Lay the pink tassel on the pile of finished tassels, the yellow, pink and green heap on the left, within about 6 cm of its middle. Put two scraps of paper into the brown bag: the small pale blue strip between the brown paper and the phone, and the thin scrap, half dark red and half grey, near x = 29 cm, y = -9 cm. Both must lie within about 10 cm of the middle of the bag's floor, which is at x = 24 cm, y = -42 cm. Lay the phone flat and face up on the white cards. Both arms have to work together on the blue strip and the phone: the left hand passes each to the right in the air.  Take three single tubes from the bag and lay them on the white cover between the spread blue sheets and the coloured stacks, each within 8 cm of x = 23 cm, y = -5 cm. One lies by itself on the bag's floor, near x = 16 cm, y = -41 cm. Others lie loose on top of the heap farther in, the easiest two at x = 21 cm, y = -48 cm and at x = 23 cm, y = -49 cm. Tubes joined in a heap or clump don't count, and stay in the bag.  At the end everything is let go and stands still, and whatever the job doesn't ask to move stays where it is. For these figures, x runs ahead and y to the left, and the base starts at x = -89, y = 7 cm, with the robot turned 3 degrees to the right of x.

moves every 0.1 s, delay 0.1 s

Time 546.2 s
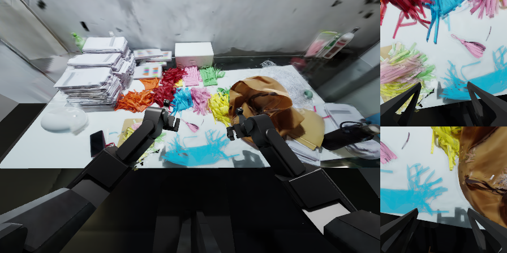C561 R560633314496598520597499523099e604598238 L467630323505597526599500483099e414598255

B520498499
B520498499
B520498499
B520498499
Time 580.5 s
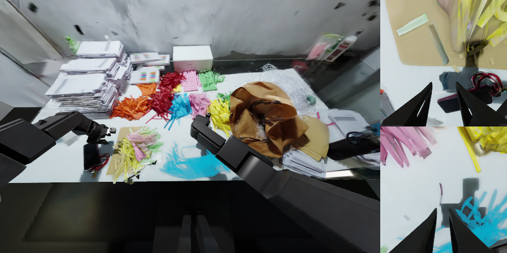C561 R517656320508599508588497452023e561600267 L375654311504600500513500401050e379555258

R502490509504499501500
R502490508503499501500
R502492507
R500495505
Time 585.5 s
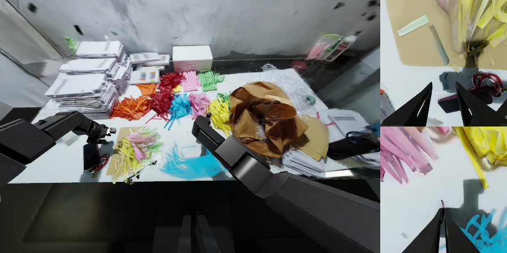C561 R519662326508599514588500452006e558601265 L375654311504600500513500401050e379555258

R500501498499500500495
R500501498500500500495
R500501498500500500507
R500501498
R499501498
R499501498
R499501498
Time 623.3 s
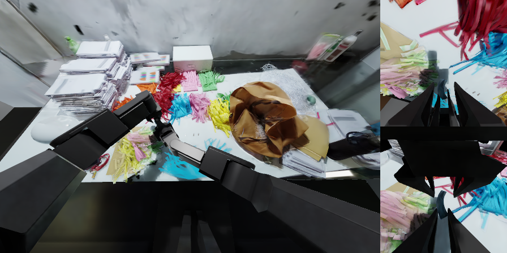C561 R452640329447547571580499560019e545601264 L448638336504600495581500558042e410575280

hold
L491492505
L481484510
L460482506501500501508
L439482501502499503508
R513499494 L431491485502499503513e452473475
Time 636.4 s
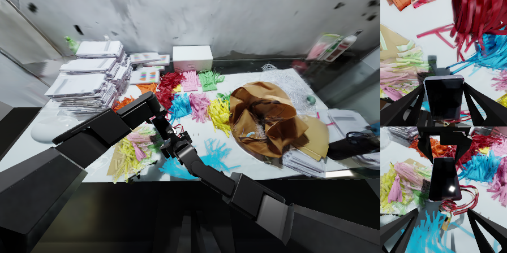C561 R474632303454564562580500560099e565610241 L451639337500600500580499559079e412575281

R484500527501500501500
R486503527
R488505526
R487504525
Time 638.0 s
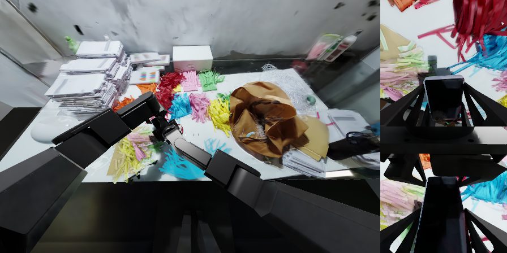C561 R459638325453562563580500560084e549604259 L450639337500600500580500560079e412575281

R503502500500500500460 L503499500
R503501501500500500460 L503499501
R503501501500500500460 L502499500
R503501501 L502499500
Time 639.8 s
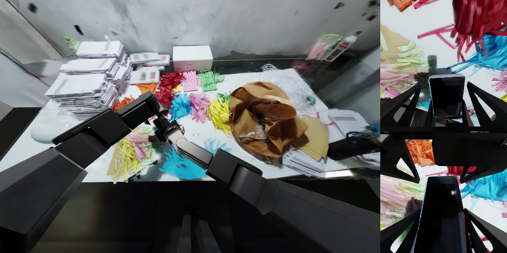C561 R461640325454564562580499560084e551604260 L450639337500600500580500559098e412575281

R494495498
R494495498
R494495498 L495492505
R495495498 L491484511
R496496499 L478476514504502503500
R498498499 L467475512507504506500
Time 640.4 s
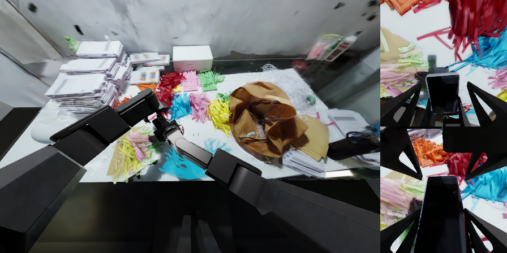C561 R460640325454563562580500560084e551604260 L450634340501600501581498558098e410572282

R499498499 L459481501511508508500
R499498500e502496508 L459485497514512510500
R512496494500502500490e514499502 L466490490512511508500
R527495489 L471495488510509506500
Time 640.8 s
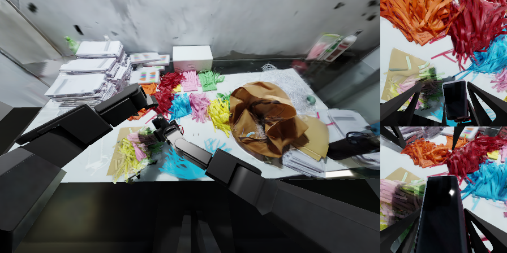C561 R459639324453563562580501560084e552604260 L435626343492598519588498547098e399567277

R549495483501504499490 L478495492508507505500
R563502476499507498490 L480494493506505504500
R561501469498506500490 L488498495503503503500
R558494471500505501490 L494501495
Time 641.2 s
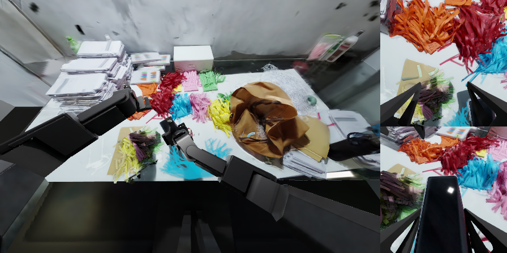C561 R476636317458563565583499555084e565606254 L428623341488594531592499538098e392565270

R558490475501505501490 L498503497
R560491475500506500490 L498503497
R562494475499505500490 L498503497
R561494475499504500490e551488462 L498503497
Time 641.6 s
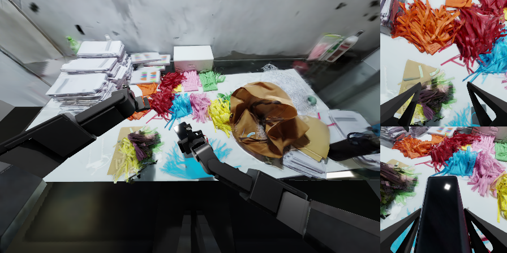C561 R497633306461562568587499550084e584605241 L427623341488594532593499538098e391565269

R563494477499504500490e553482462 L498503497
R563494477500503500490 L498502498
R562494478 L498501499
R565495480
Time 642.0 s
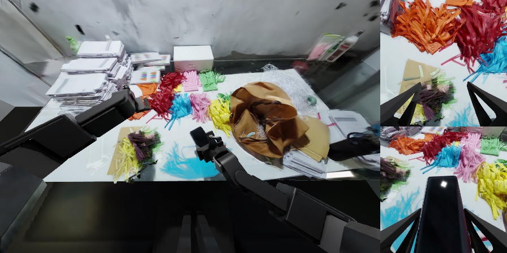C561 R519631297463562569588500547084e603598228 L427623341487594531593500538098e391565269

R564495481
R565495480
R565495481
R566496481
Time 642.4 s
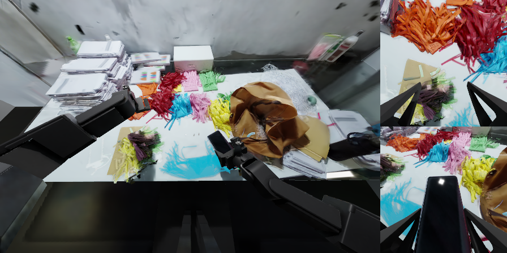C561 R542628290462561569588501547084e623582219 L427624340487594531593500538098e391565269

R565496481499500497490e541437484
R565496481499500497490e536434489
R566496482499500497490
R567497482498499495490
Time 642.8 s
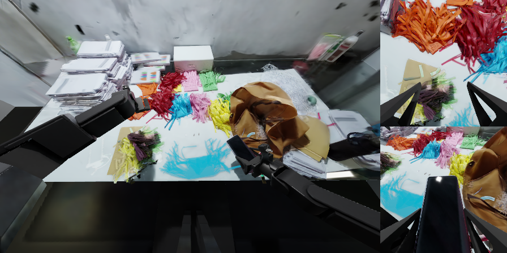C561 R563625282460560570588503548084e638558214 L427624340487594531593500538098e391565269

R571501484498500494490
R573504485498499494490
R574505487498498494490
R577505490498498493490
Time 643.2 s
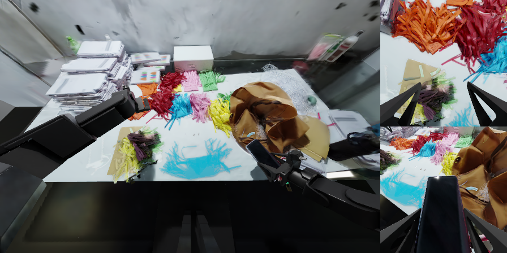C561 R585623275457559569587504550084e646534220 L427624340487594531593500538098e391565269

R578506493498498492490
R578507495498497492490
R579508497498496493490
R583509499498496493490
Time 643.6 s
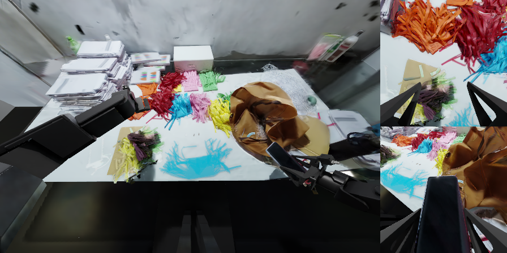C561 R607623272453559566583505555083e647519231 L426624340487594531593500538098e391565269

R585507502500496492490
R586505506501497491490
R584502511503498492490
R582502512504500494490
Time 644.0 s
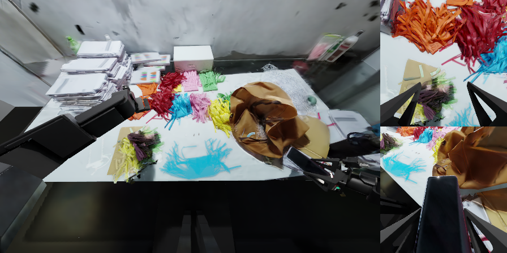C561 R632626268447563557576506564083e646521230 L426624340487594531593500538098e391565269

R580507511504501494490
R579509515505502494490
R558518518505505495490
R540527517504507495490
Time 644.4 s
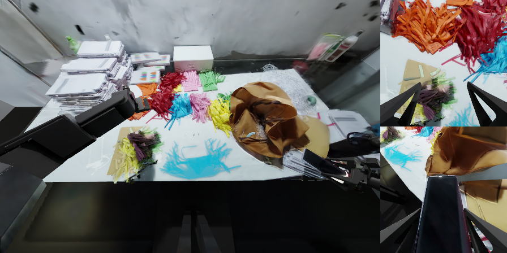C561 R654631270443563553571504570083e645537223 L426624340487594531593500538098e391565269

R519533508502505497490
R510534507501505498490
R509525504500504498490
R512516505501504498490
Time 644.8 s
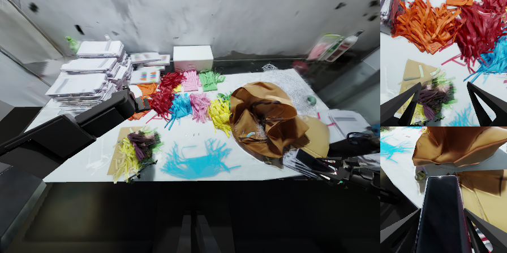C561 R656645273445562555572503569083e641553230 L426624340487594531593500538098e391565269

R514509501501503497490
R516505501501504496490
R512501499500503497490
R510499499500503498490
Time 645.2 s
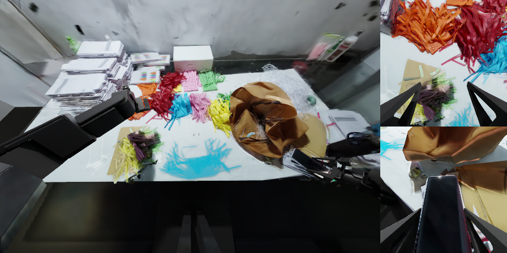C561 R657650274446562557573501568083e637560236 L426624340487594531593500538098e391565269

R509497499500502498517
R509497499500502498517
R508497500501502498516
R508497500
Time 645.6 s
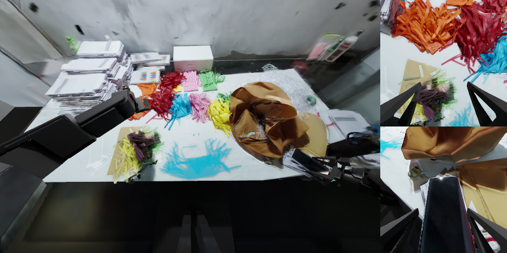C561 R658650274447563557574501568098e637560236 L426624340487594531593500538098e391565269

R507497499
R506497498
R504498498
R506487497
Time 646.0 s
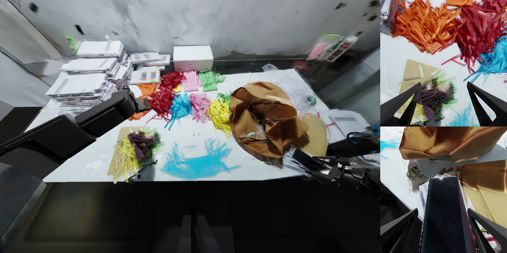C561 R658650275447563558574501567099e638559235 L426624340487594531593500538098e391565269

R507477494
R504462490
R496456492
R486460492500495502500
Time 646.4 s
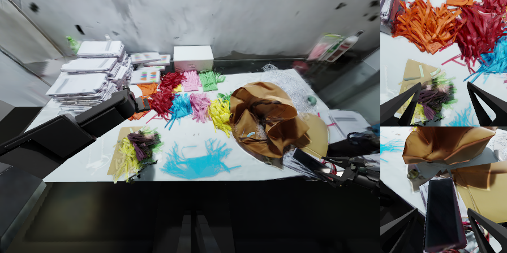C561 R662641272452564560577499563099e642550228 L426624340487594531593500538098e391565269

R482465493500495502500
R482473495500496502500e506467489
R484479492498495502500e504472494
R489488499500498502500
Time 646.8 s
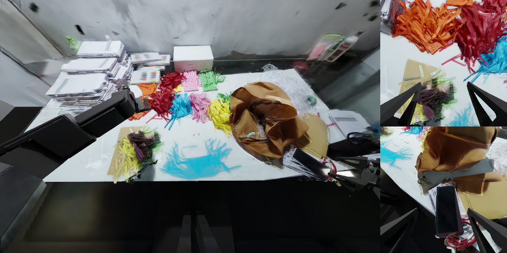C561 R660628269450564559576499565099e646534221 L426624340487594531593500538098e391565269

R492495501
R494498502
R494499501
R495499501
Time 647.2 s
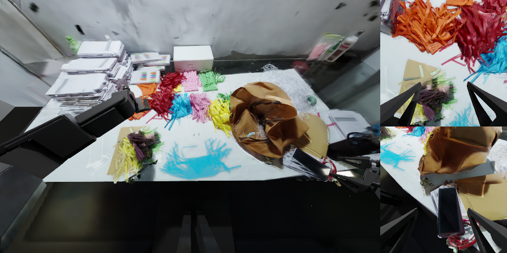C561 R659626268449564558575500566099e646531221 L426624340487594531593500538098e391565269

R495498501
R497498501
R498499501
hold
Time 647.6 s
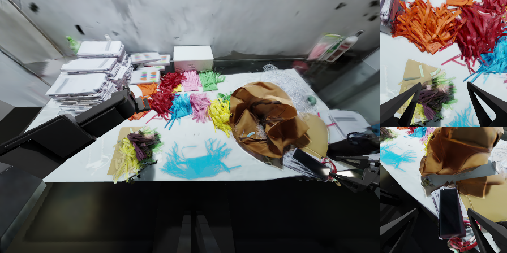C561 R658626269448563558575500567099e646531221 L426624340487594531593500538098e391565269

hold
hold
hold
hold
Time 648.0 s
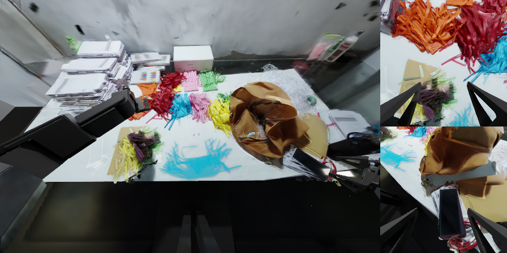C561 R657626269448563558575500567099e646531221 L426624340487594531593500538098e391565269

hold
hold
hold
hold
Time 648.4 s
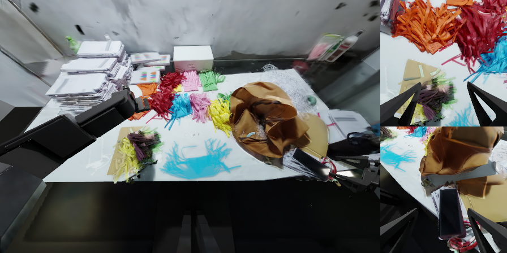C561 R657626269448563558575500567099e646531221 L426624340487594531593500538098e391565269

hold
hold
hold
hold
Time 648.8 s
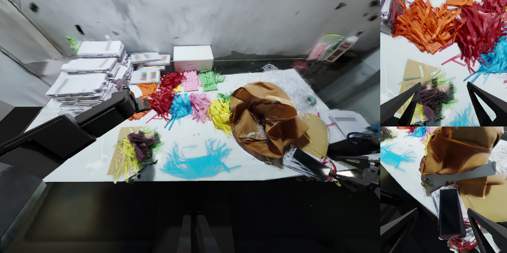C561 R657626269448563558575500567099e646531221 L426624340487594531593500538098e391565269

done
